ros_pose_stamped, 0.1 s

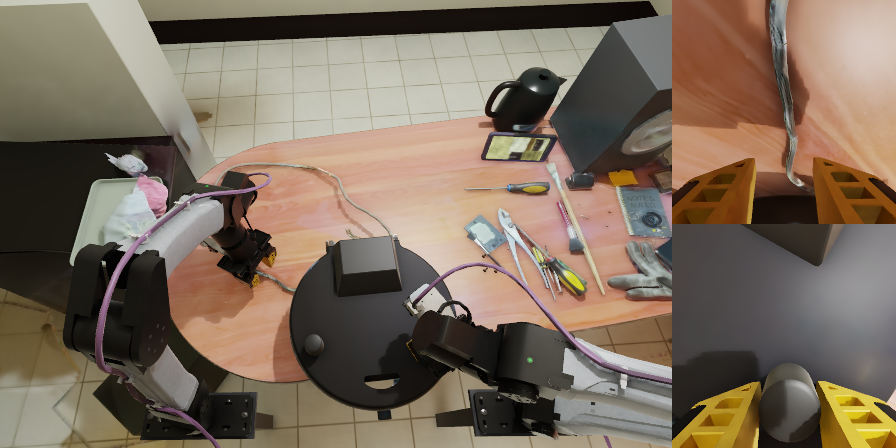R 121 -111 115, 39 27 -88, 59 -81 1, 33. L 273 207 41, -15 -23 -96, 85 -52 -1, 35. Camera -26 36 830, 46 1 -89, -1 -100 -2
right_pose: {position: {x: 0.1214, y: -0.1108, z: 0.1151}, orientation: {x: -0.922, y: -0.300, z: -0.234, w: 0.071}}
right_gripper: {position: 0.0327}
left_pose: {position: {x: 0.2728, y: 0.2070, z: 0.0414}, orientation: {x: 0.864, y: 0.484, z: -0.122, w: 0.063}}
left_gripper: {position: 0.0347}

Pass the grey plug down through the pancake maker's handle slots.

right_pose: {position: {x: 0.1206, y: -0.1108, z: 0.1131}, orientation: {x: -0.924, y: -0.296, z: -0.232, w: 0.074}}
right_gripper: {position: 0.0180}
left_pose: {position: {x: 0.2777, y: 0.2076, z: 0.0204}, orientation: {x: 0.877, y: 0.462, z: -0.115, w: 0.056}}
left_gripper: {position: 0.0352}
